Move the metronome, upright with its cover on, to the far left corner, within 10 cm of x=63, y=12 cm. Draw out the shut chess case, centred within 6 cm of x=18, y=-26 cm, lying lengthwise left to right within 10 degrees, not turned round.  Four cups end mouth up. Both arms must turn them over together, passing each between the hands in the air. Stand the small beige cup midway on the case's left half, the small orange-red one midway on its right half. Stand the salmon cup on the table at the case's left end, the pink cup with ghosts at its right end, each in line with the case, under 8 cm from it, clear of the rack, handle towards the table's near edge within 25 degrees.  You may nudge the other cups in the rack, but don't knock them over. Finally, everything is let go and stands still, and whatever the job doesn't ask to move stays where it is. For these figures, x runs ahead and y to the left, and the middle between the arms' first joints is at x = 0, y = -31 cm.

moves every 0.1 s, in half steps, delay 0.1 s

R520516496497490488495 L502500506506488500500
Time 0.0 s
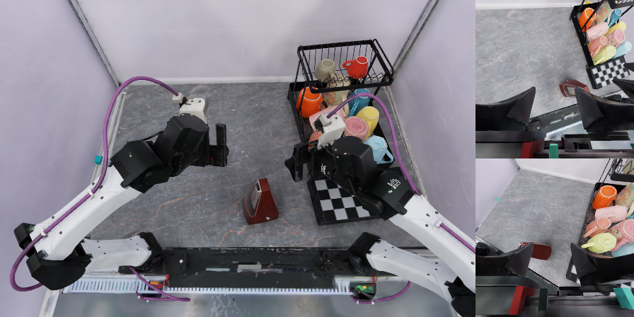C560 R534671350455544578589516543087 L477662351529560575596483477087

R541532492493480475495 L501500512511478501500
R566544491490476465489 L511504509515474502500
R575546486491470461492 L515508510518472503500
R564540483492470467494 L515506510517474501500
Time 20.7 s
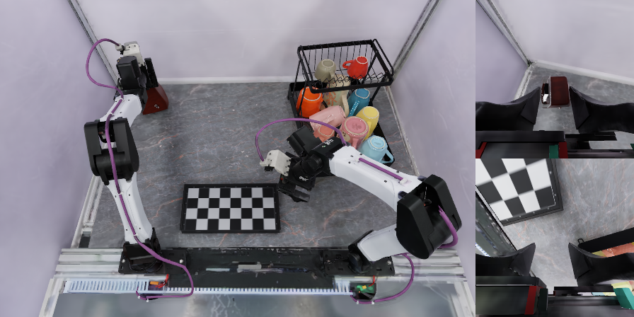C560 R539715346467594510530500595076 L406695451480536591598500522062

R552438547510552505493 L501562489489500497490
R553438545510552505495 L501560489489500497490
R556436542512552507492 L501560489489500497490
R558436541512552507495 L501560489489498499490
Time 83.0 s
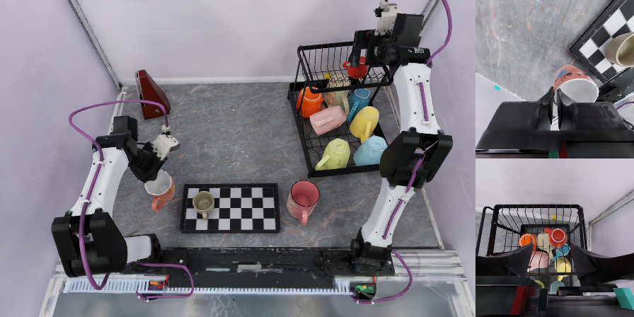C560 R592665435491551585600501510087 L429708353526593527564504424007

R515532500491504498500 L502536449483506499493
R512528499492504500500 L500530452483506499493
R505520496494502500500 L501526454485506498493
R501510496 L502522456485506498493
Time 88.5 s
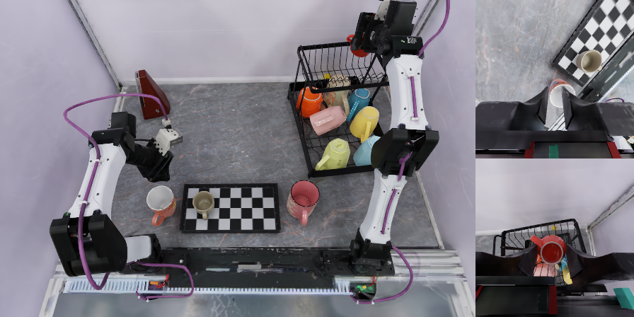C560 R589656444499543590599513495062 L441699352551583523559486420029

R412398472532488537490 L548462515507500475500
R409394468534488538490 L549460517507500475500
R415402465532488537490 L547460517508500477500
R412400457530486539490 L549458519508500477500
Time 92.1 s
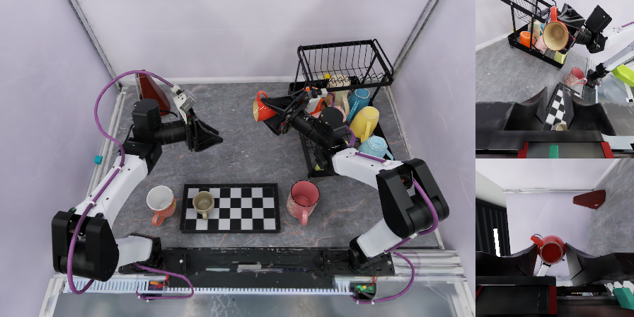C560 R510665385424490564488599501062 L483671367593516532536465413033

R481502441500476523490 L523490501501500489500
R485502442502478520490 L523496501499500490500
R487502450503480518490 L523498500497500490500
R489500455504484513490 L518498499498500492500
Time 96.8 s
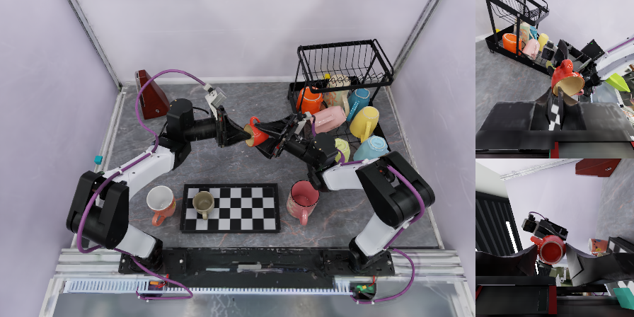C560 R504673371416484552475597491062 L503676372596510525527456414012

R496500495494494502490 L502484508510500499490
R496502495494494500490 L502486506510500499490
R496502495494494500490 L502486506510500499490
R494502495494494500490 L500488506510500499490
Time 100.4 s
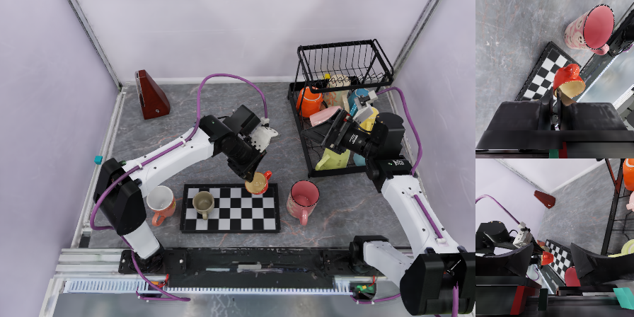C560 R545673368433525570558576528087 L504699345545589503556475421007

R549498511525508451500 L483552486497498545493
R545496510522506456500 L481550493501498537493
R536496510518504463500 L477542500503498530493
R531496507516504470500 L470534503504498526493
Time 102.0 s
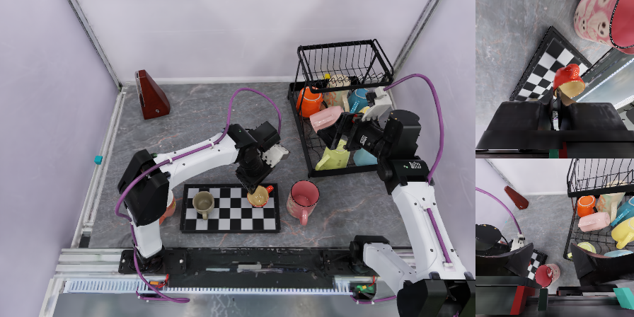C560 R558669369452532582586537535087 L504711341524597500560485422007

R498492507 L480508497499502511493
R498494507 L487502498500502506493
R497496505 L493500498
R497496503
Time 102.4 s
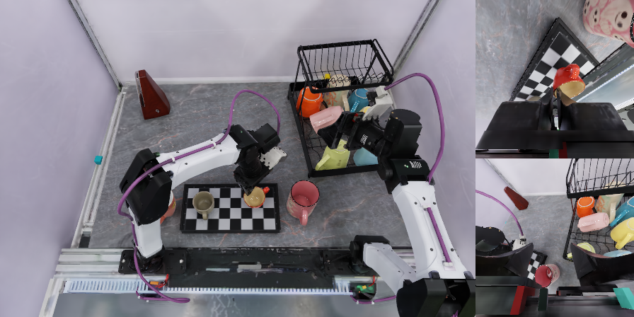C560 R558669370453532582586537535087 L502712341520598500561488422007

R496496501
R498496501
hold
hold
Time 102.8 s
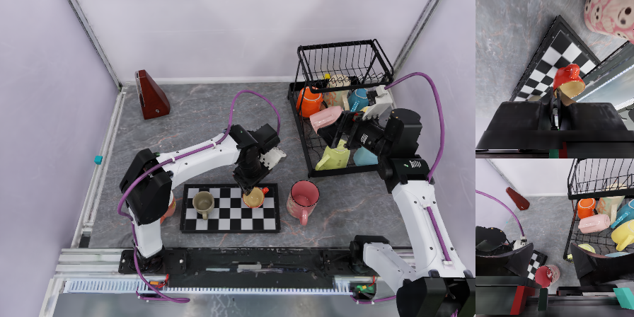C560 R558668370451531582585537537087 L501712341519598500560488421007

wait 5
L507506502501500498493
L509512503503500495493
L509522502
L509526502501500496493
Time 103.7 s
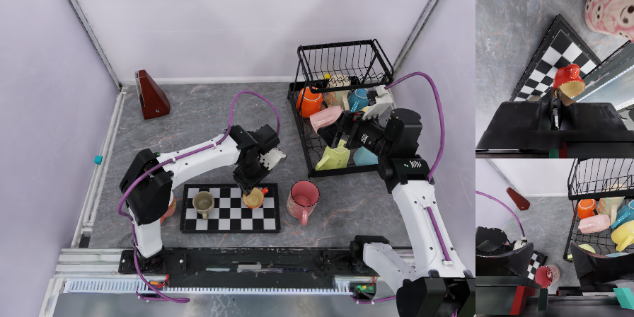C560 R558668370451531582585537537087 L501714341518598499560488421007

L509522503
L511520503
L509518503501500496493
L507516502
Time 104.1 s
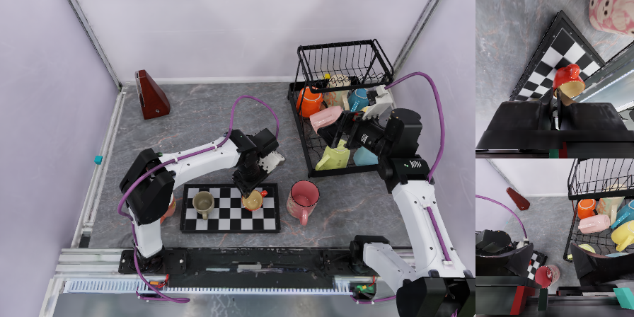C560 R558668370451531582585537537087 L500717340518598499560488421007

L509512502
L509512502
L509512502499500498523
L509512502499500498523
L507510502499500498521
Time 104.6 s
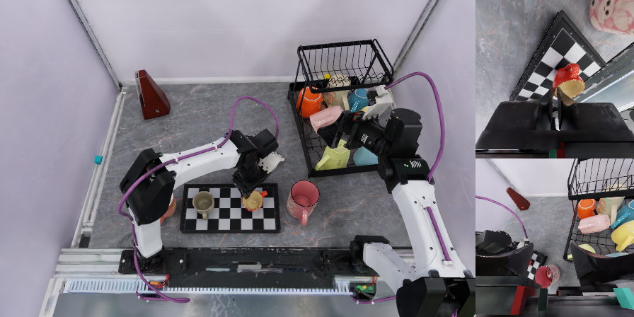C560 R558668370451531582585537537087 L500717341519598500560488421018

L506508500
L504502501
hold
hold
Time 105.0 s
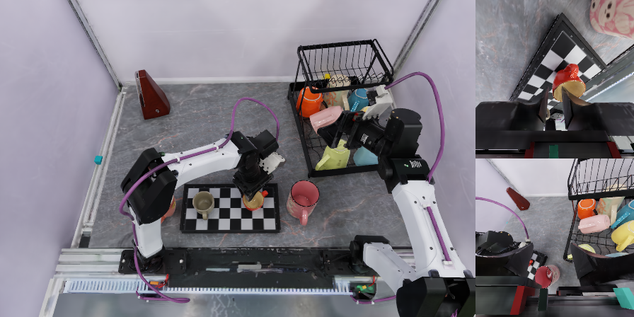C560 R558668370451531582585537537087 L501719341519598500560488421029

L496498495499500502500
L491498492497500505500
L486486489495500506500
L481474487494500508500
L481452487494500508500
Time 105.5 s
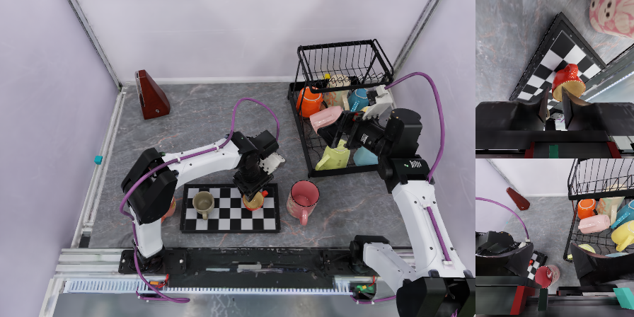C560 R558668370451531582585537537087 L501719340519598499560488421029

L485428490496500507500
L495404497
L500392500502500499500
L503394503503500497500
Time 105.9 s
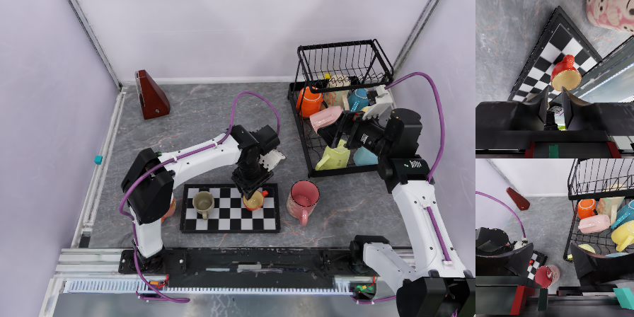C560 R558668370451531582585537537087 L501709340517599497560488421029

L506402505505498494500
L500430500
L494456495
L489478491
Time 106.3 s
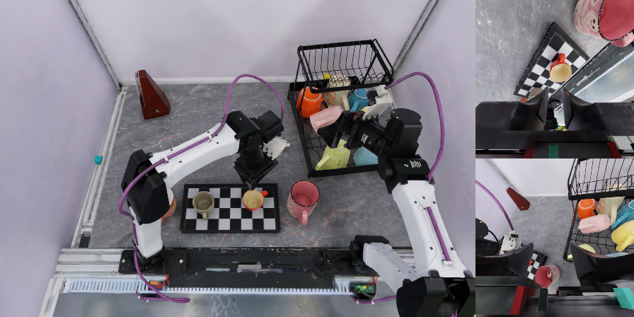C560 R558668370451531582585537537087 L503700342520598500560487421029

L489482493
L495482497
L500482500
L502486501
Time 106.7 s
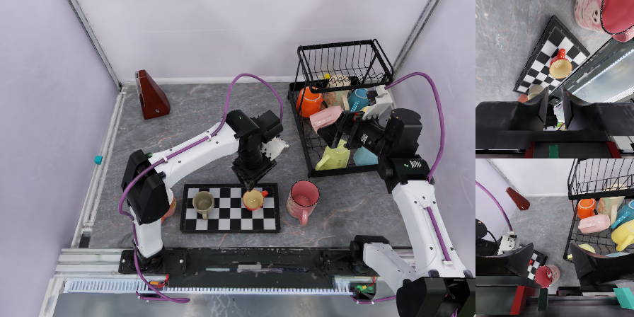C560 R558668370451531582585537537087 L501699341518598498560488421029

L501490502
L501492502
L501492502
L501494502
L501494502
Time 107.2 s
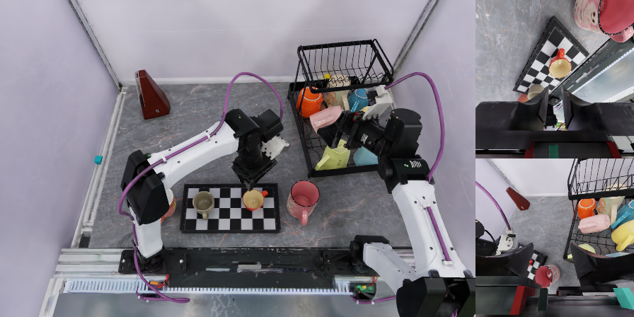C560 R558668370451531582585537537087 L502698341519598499561487421029

hold
hold
hold
hold
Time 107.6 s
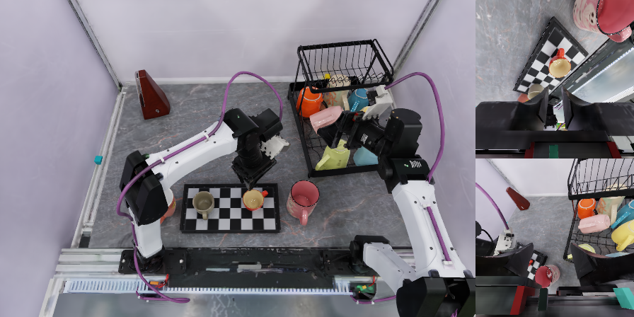C560 R558668370451531582585537537087 L501697341519598499560487421029

hold
hold
hold
hold
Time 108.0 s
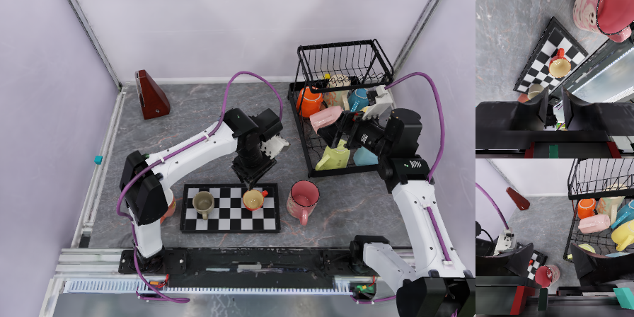C560 R558668370451531582585537537087 L502697341519598499560487421029

hold
hold
hold
hold
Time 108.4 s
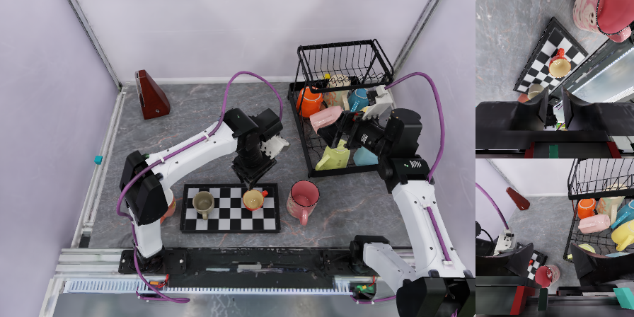C560 R558668370451531582585537537087 L502697341519598499560487421029

hold
hold
hold
hold
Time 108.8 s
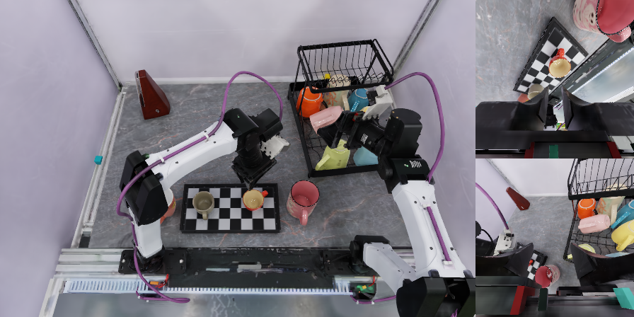C560 R558668370451531582585537537087 L502697341519598499560487421029

done
